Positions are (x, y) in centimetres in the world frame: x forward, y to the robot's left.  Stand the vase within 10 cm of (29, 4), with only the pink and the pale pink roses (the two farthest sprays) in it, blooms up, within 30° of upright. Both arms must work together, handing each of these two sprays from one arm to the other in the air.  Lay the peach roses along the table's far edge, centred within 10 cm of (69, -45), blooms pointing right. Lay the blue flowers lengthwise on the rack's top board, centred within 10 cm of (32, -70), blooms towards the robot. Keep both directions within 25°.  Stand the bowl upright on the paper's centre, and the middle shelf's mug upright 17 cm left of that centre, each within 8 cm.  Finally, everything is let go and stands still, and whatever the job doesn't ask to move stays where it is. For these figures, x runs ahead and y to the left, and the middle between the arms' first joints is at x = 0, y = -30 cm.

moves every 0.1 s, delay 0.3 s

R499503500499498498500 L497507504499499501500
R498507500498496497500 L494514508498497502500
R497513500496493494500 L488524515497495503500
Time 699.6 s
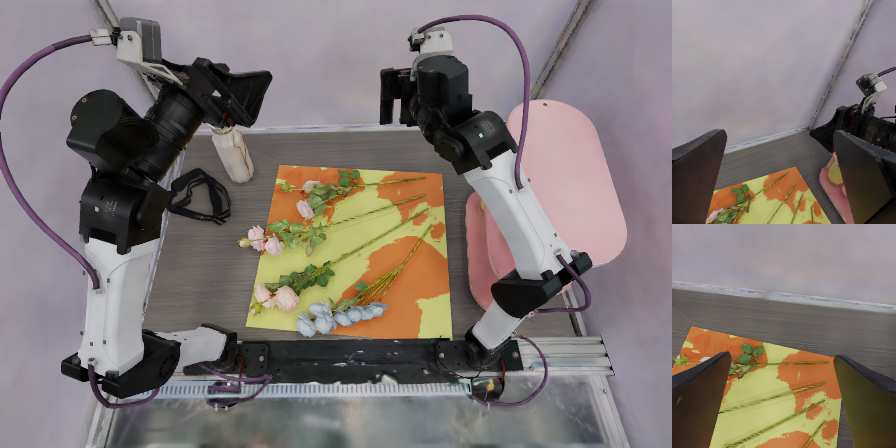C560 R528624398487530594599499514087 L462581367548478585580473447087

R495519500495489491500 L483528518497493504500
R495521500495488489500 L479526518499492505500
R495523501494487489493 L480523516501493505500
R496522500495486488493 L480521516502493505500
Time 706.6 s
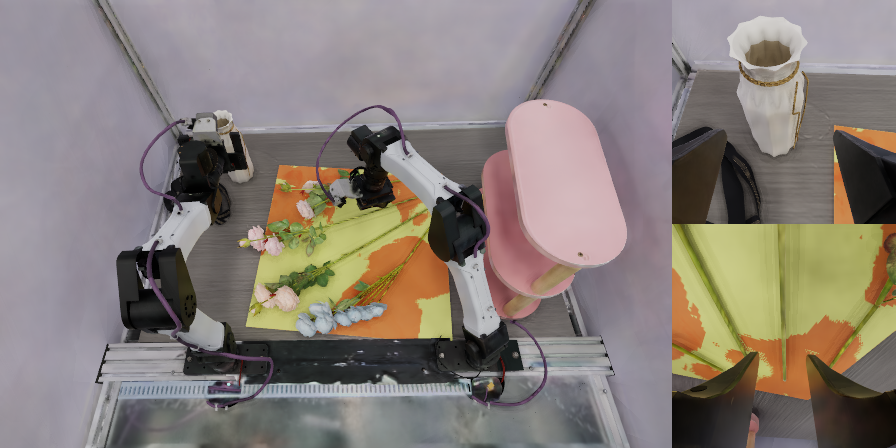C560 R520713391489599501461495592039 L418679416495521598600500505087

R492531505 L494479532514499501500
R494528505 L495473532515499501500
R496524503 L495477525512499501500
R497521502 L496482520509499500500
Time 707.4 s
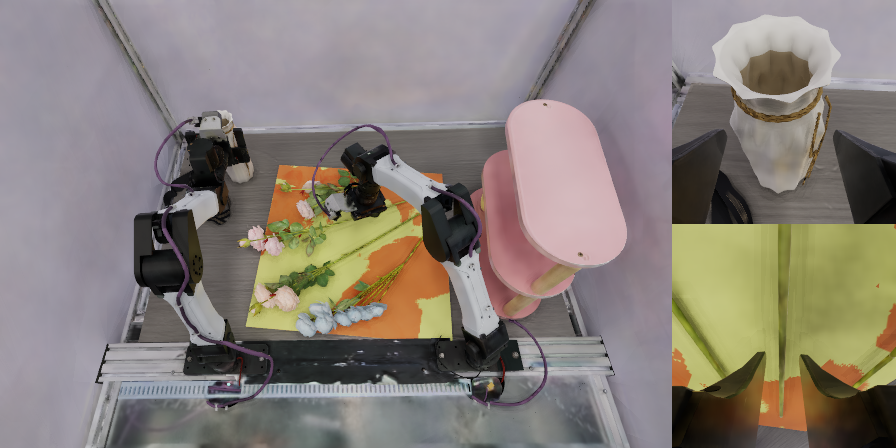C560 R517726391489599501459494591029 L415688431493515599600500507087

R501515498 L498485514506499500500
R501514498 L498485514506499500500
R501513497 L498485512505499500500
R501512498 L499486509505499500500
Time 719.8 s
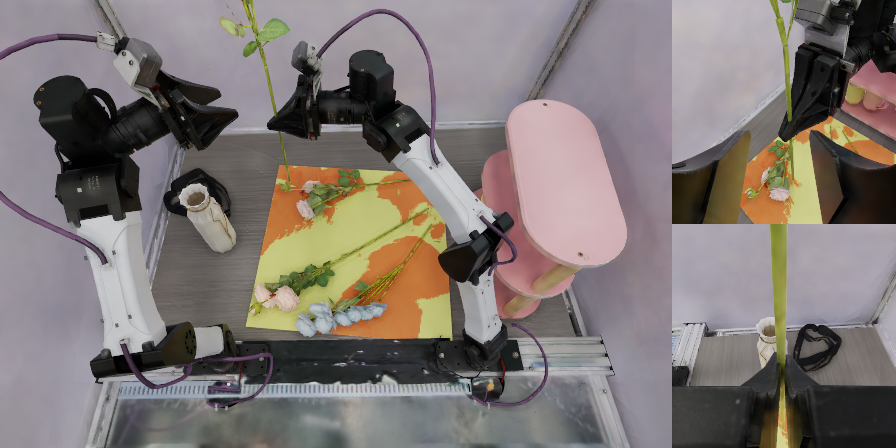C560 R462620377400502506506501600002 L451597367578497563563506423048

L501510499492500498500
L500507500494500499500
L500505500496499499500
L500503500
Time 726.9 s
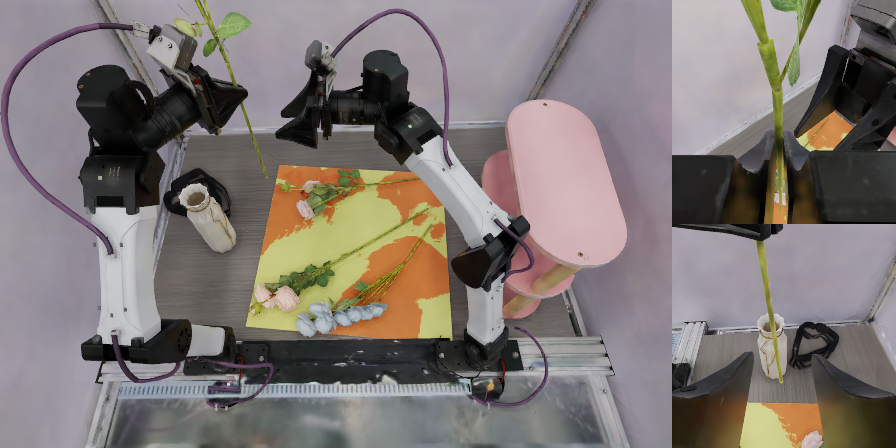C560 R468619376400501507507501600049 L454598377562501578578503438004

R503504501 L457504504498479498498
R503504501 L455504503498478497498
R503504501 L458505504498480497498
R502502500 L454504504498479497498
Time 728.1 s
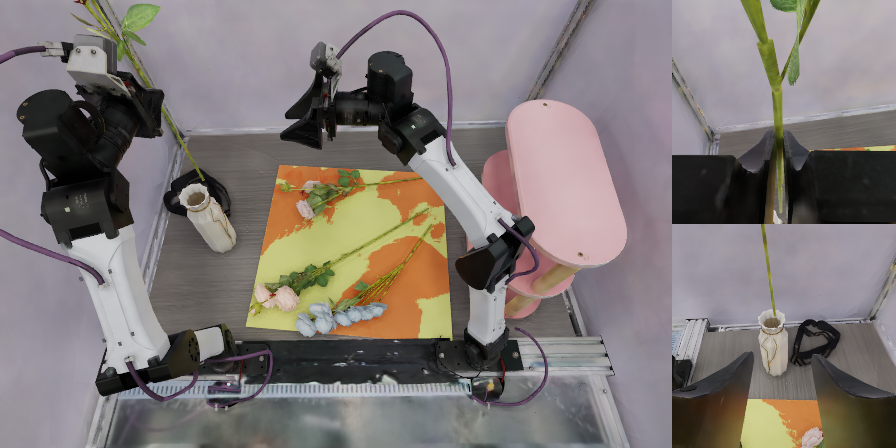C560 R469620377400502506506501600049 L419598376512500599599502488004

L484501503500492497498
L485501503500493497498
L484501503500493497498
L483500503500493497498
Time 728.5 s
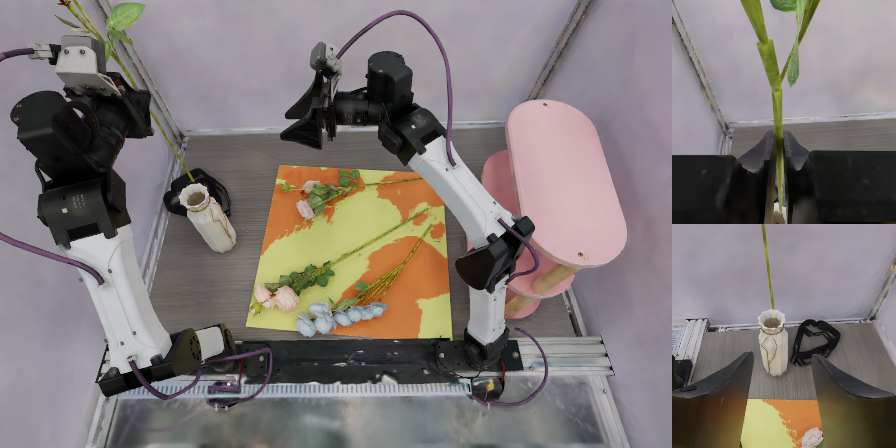C560 R469620377400502506506501600049 L414598376503501600600502497004

L487500503500494497498
L490500503500495497498
L493500504500497497498
L494499504501497497498
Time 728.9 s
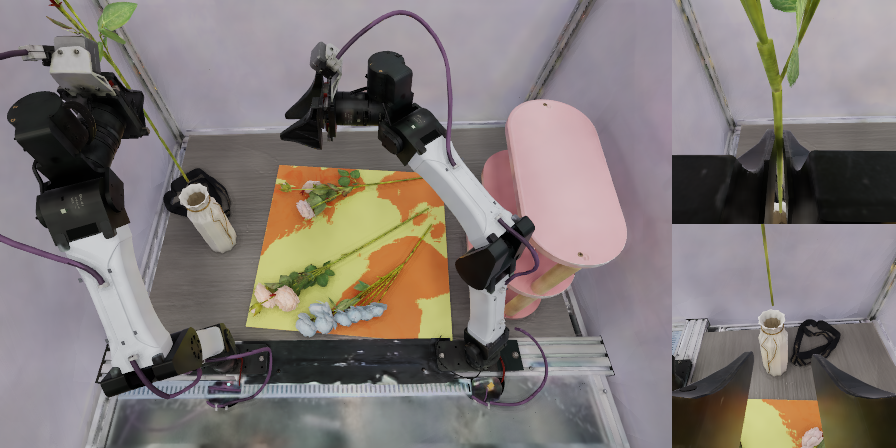C560 R469620377400502506506501600049 L411598376499501600600502501004

L495499504501498497498
L495499504501498497498
L495499504
L496499504
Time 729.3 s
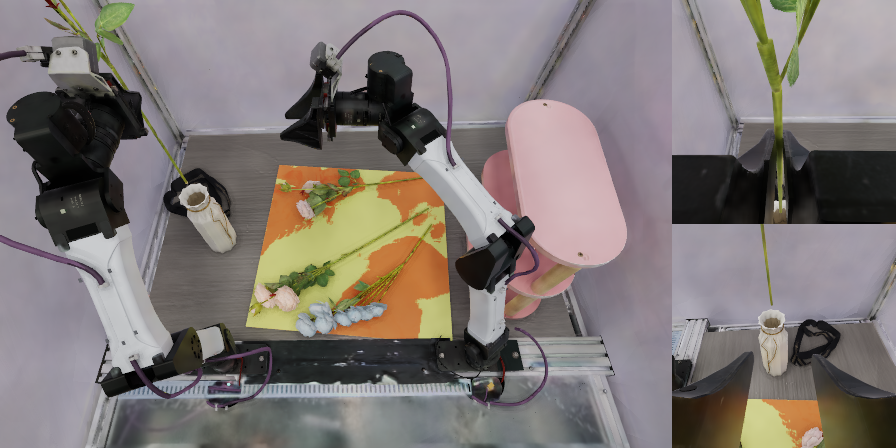C560 R469620377400502506506501600049 L410598375497501600600501503004

L497498504
L499498503
L500496501
L500496500
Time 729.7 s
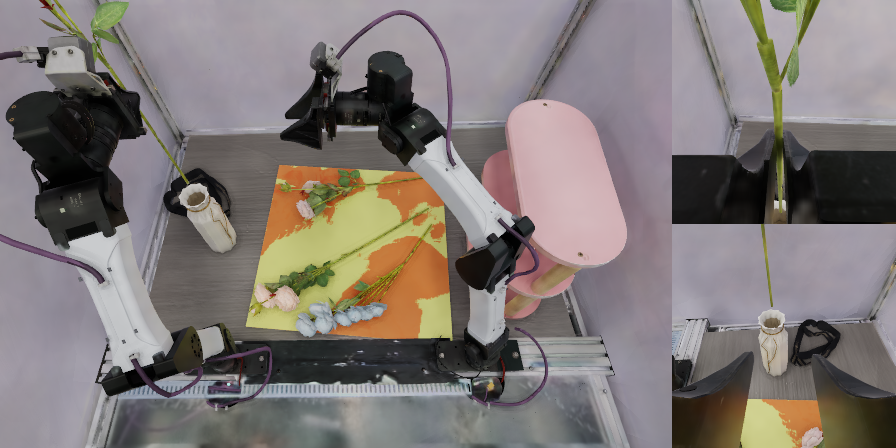C560 R469620377400502506506501600049 L409599376495502600600499505004

L500497499
L501498499
hold
hold
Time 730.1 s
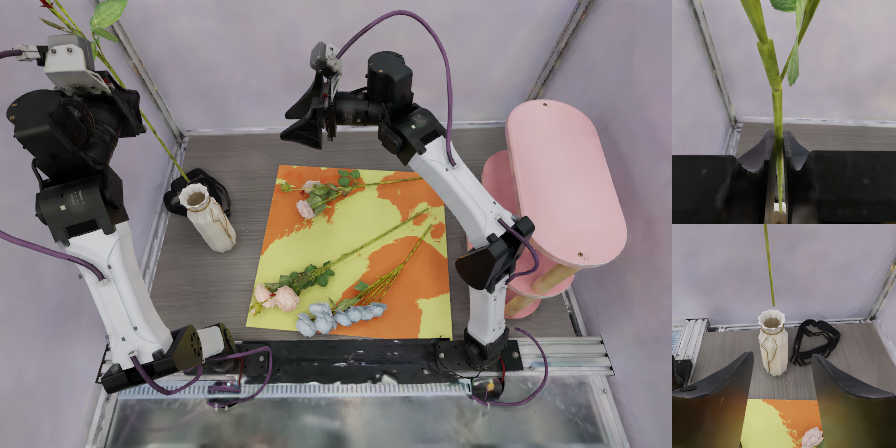C560 R469620377400502506506501600049 L409598377495501600600498505004

hold
R503507502501500498500 L501503498
R506514504501501495500 L500507498
R512527508502502490500 L500513496
R519535511504502486500 L500518495
R521538512505502485500 L500517496
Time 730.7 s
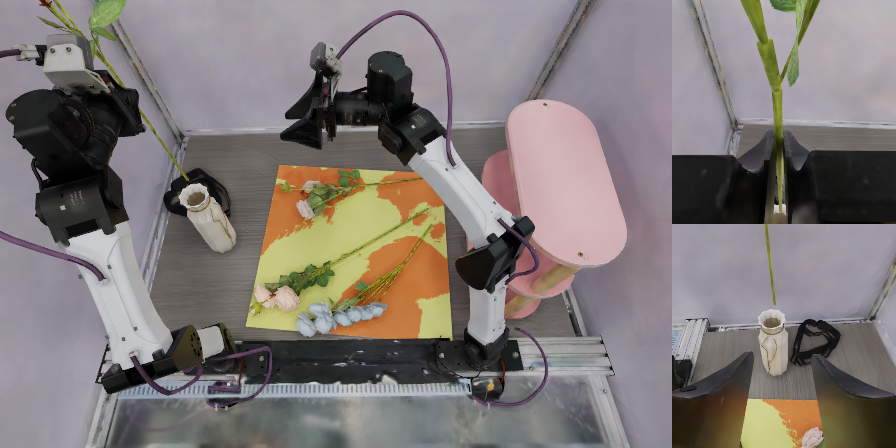C560 R469621377400502506506502600049 L409598377495501600600499505004

R523542512506502483500 L501518498
R523545511506502482500 L501519500
R524547510506502481500 L501523501499501501498
R525549511506502480500 L500525503
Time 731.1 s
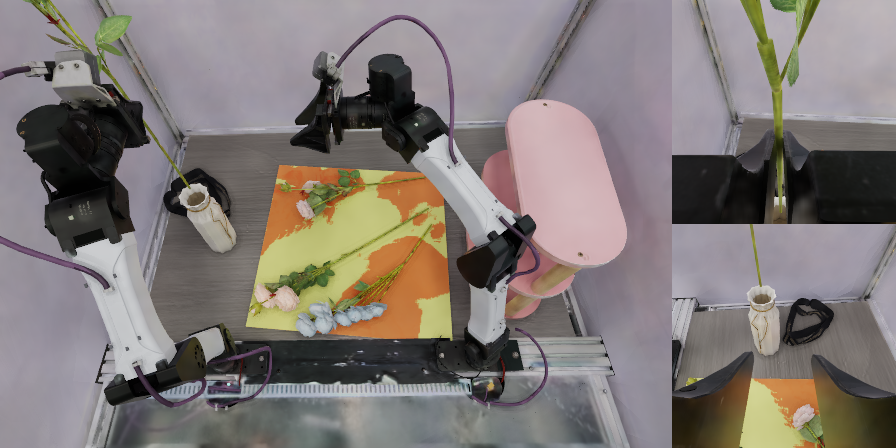C560 R473629380401512509508499600049 L408604375494502600600498506004

R527550512506502479500 L500525505499502501498
R527549513506501480500 L500527506
R527552514505501479500 L500530506498502500498
R527555515505500478500 L501532506
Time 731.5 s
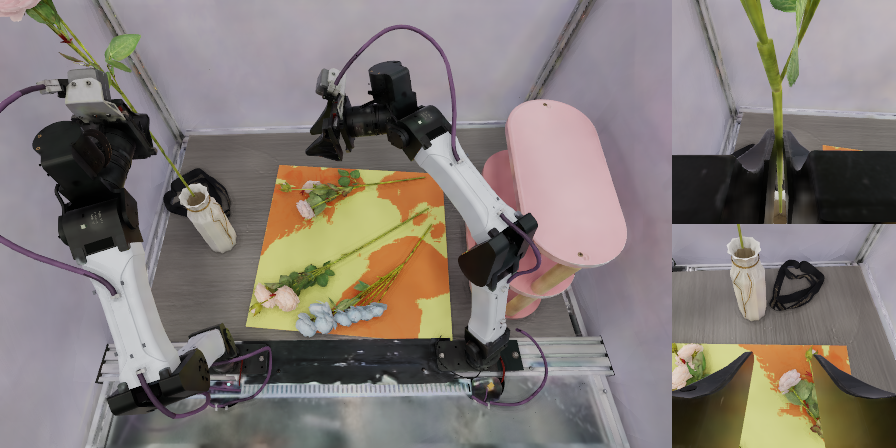C560 R479641384405527512510492599049 L408611375494503600600498506004

R525555515504500478500 L501532505498502500498
R525559516503500478500 L501535506
R526562517502500477500 L501536506498502501498
R526561517501500478500 L501536506498502501498
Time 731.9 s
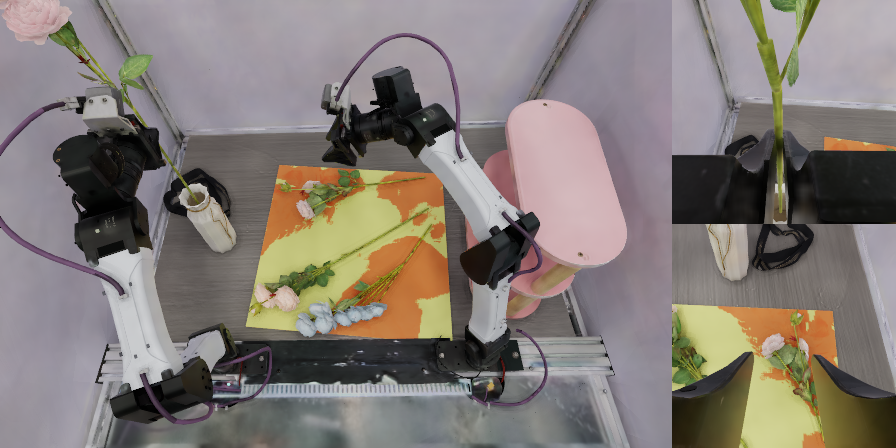C560 R487650387411542517511483598049 L407622376494506600600497507004

R526559518501500477500 L502537506498502501498
R527559518501499477500 L502538507498502501498
R526556516501499478500 L502536506498502501498
R528555516501499478500 L501537507498502501498
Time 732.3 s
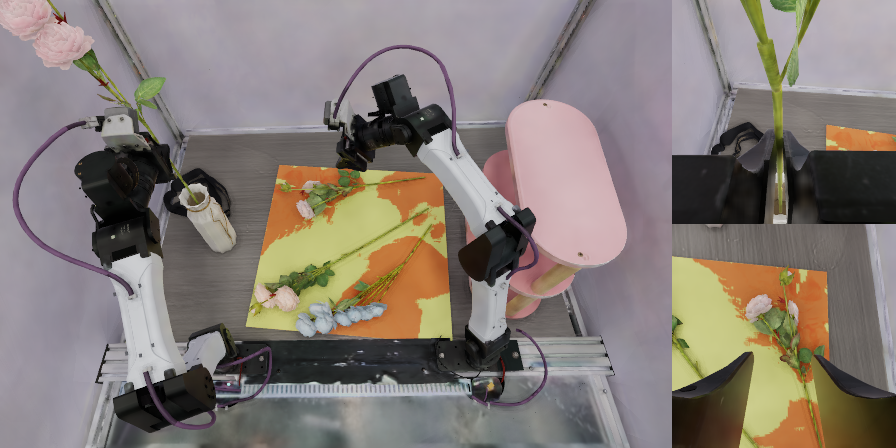C560 R494662391420556521509477597049 L407634378494510599600496507004

R529554516501499477500 L501537507498501501498
R528552516501499478500 L502535506
R529555517500499478500 L502532504499502501498
R531555517500499477500 L502528503
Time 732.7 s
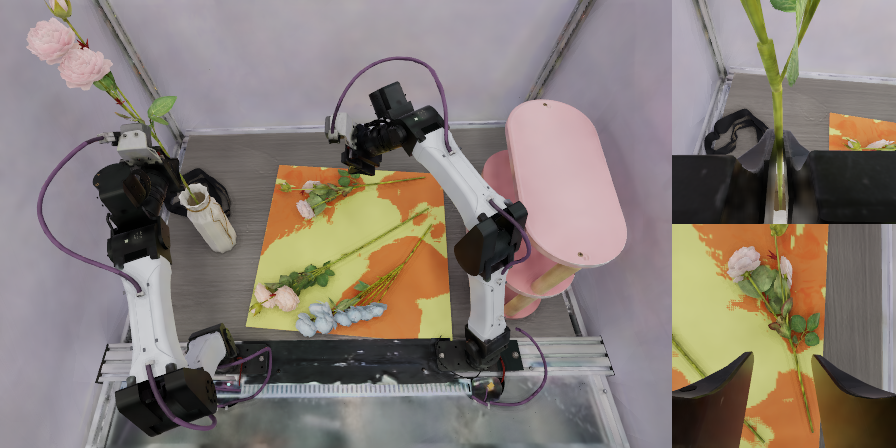C560 R501674396432569524506472596049 L406647379494515599600495507004

R531553516500498478500 L503524502501502502498
R533552516499498478500 L504520501501502502498
R534552516499498479500 L504516500501502502498
R535550517499498479500 L504514499501502502498
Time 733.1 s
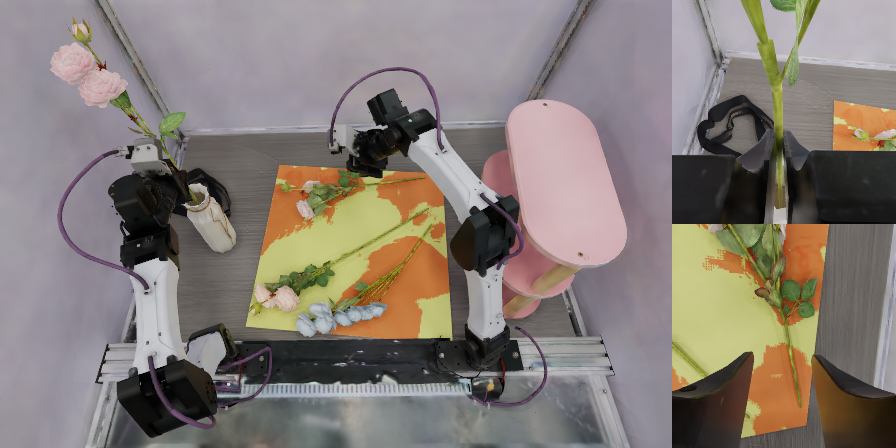C560 R508685401446579527501468595049 L406659380494518598600494507004

R535552518499498479500 L504512499501502502498
R533551520499498480500 L504510499
R530551519499497481500 L504508500
R522549518500497483489 L504505500
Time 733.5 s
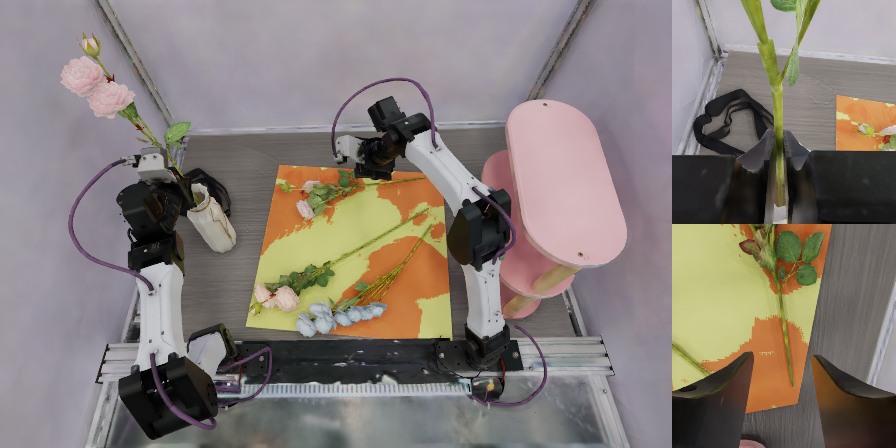C560 R516696407460587529496466594049 L406664380494518598600494507004

R515545515500497485489 L504504499
R508539513501498487491 L504503499
R505534511501498489500 L504504499
R504530509500498491500 L504505499
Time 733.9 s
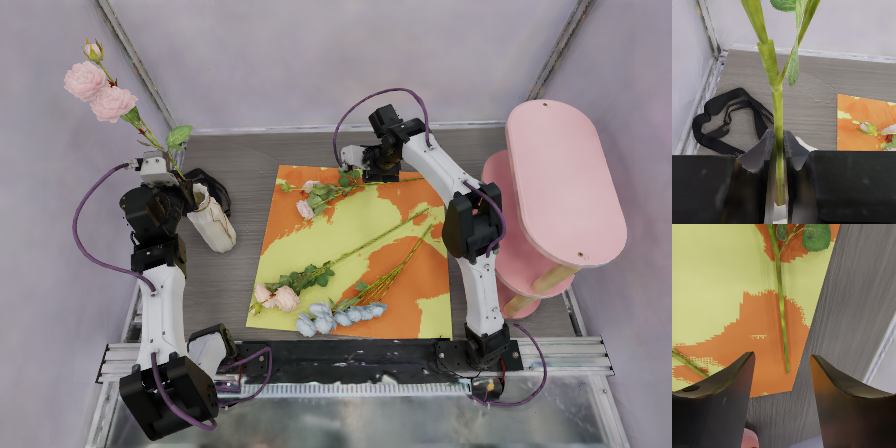C560 R524707412475592530490467594043 L406666380494517598600494507004

R503527506499498493500 L504505499
R500526504498498494495 L504505500
R498524503499497494495 L503502500
R497523502499497494500 L503501500
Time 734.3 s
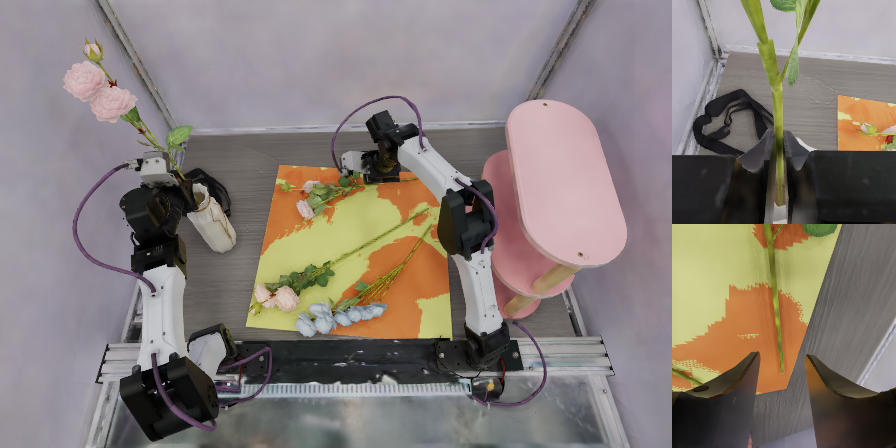C560 R527713415483593532489466593039 L406666380494517598600494507004

R496522503499497495500
R496524502498497495500
R497523501498497495500
R498519500498497496500
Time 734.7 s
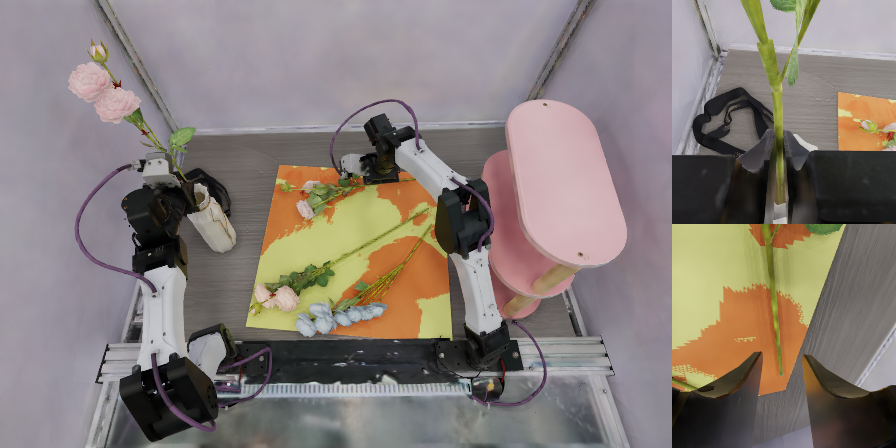C560 R527716417486593533488465593034 L407666380495517598600495506004

R497514500498497497500
R497512499498497497500
R497513498498497497500
R497512498498497498500
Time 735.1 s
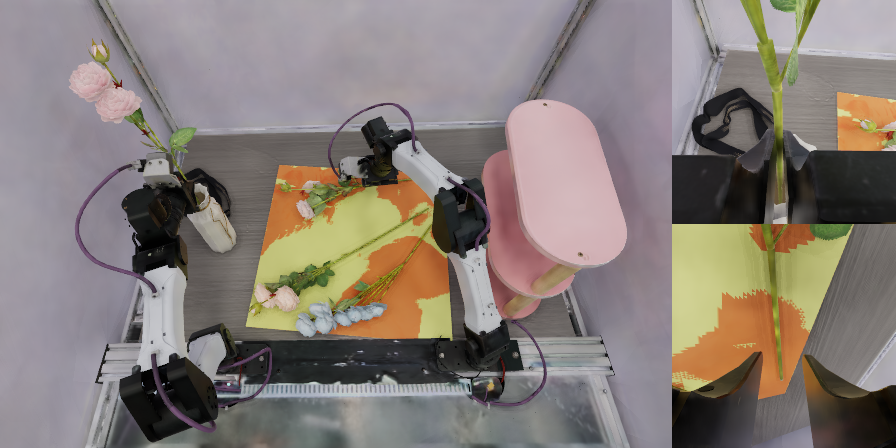C560 R527719417488594533487465593034 L407666380495517598600495506004

R497512498498498498500
R498509499
R499504500
hold
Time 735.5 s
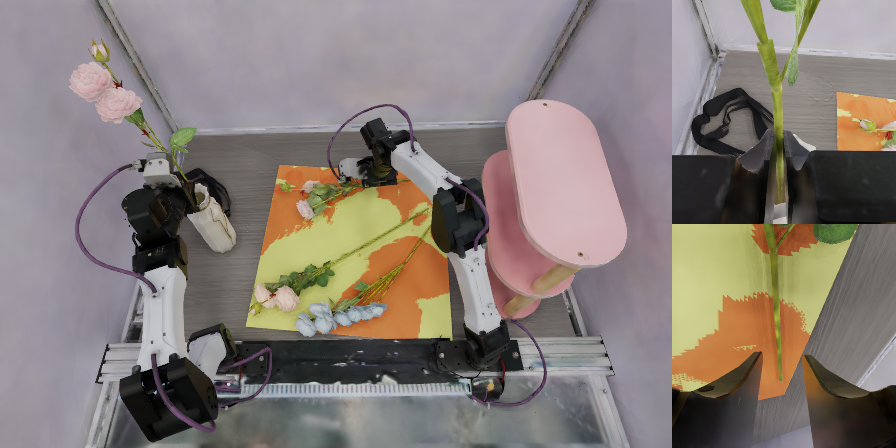C560 R527720417489594532485466593034 L407666380495517598600495505004

R500496501
R500496501
R500496501
R500496501
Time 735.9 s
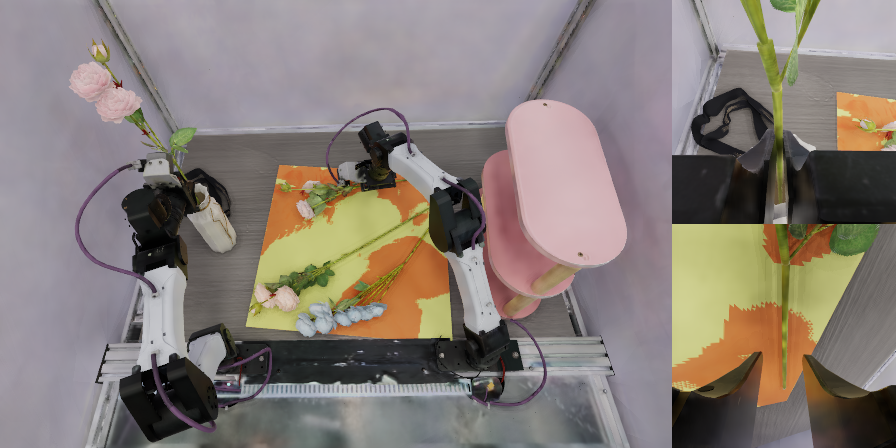C560 R526723417490595531484468593034 L407666380495517598600495505004

R500496501
R500496501
R500496501
R500496501
R500497501
R500497500
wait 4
R499501500 L500500500500500500528
R498504501 L500500500500500500528
R498505501 L499500500500500500524
R497508502500499500495
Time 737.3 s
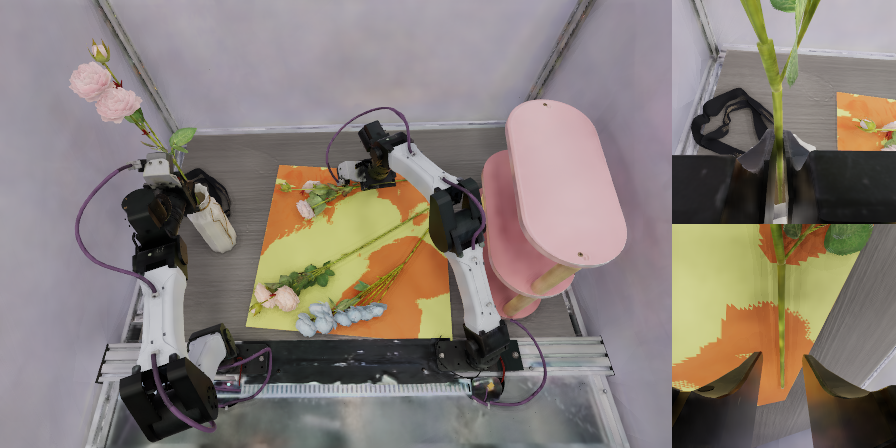C560 R526722417490594531484467593034 L407666380495517598600495505005

R495511503500499500495
R495512503
R494514503
R493517504
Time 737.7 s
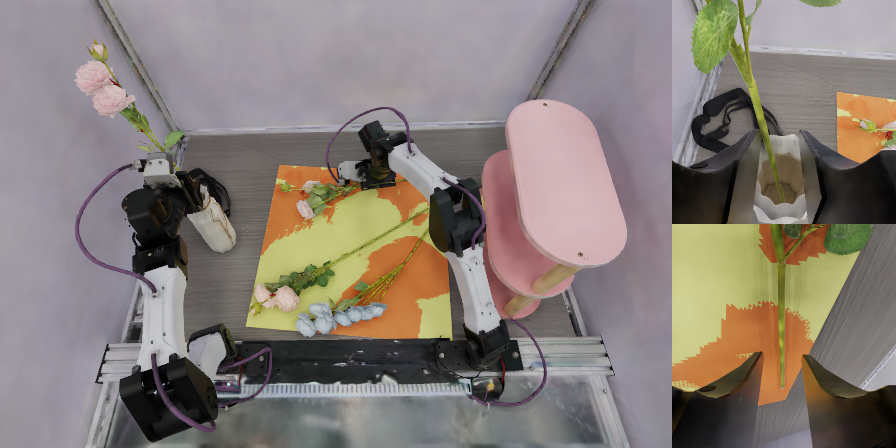C560 R526722417490594531484467593032 L407666380495517598600495505030

R493519503
R493521504499499500494
R493521504499499500494
R494519504
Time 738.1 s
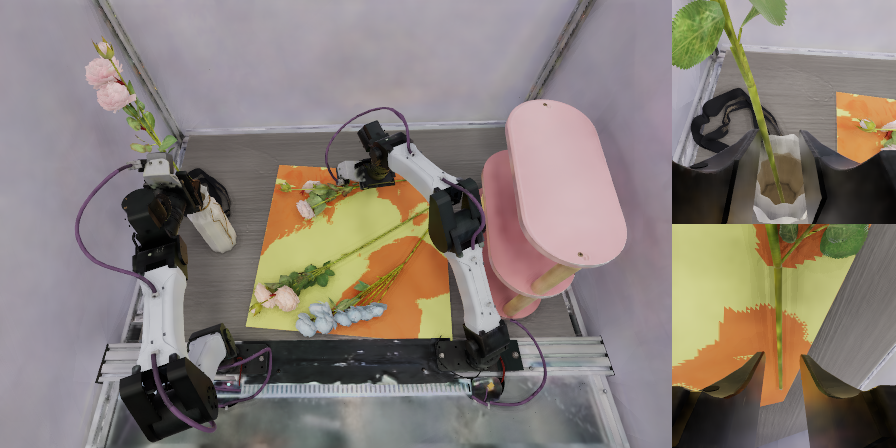C560 R525723417489594532484467593030 L407666380496517598600495505030

R494518504
R495519504
R495518504
R495520505
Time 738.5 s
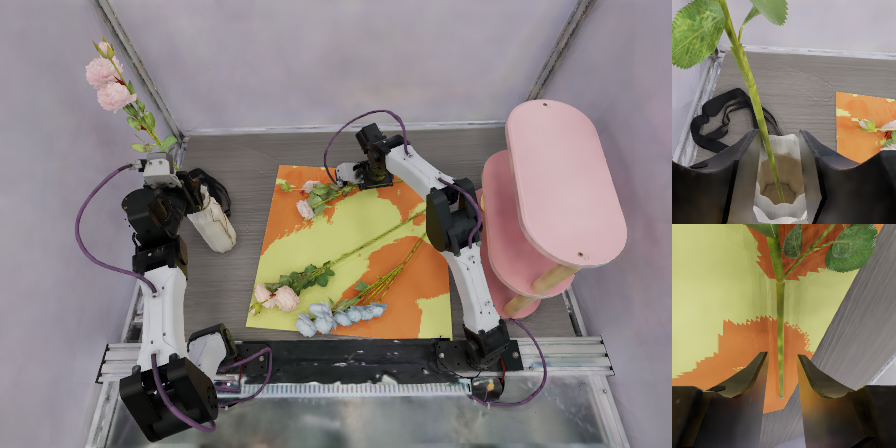C560 R525726418490594532483467593025 L407666380496517598600495505030

R495521505
R495520504
R496520504
R496519504
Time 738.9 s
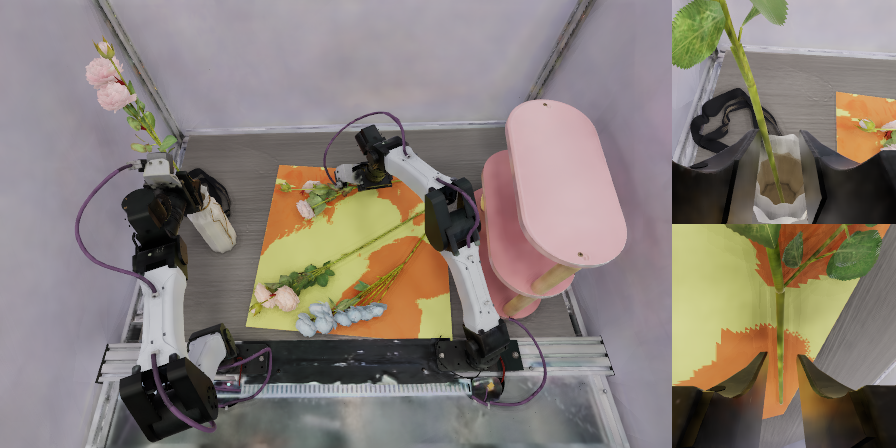C560 R524728419490594532483467593025 L407666380496517598600495505030

R496519504
R496518503499500500492
R497516503499500500492
R497514502499500500487
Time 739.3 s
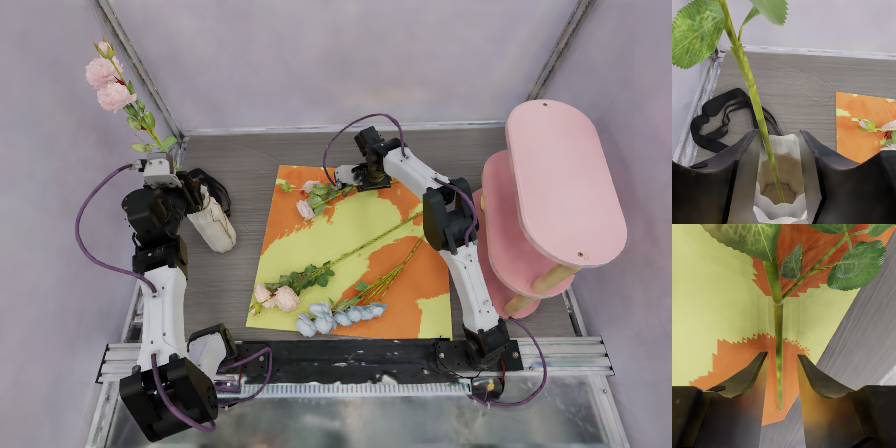C560 R524730420489594532483467593025 L407666380496517598600495505030

R497514502499500500492
R497514501499500500494
R497514500
R498514500499499500491
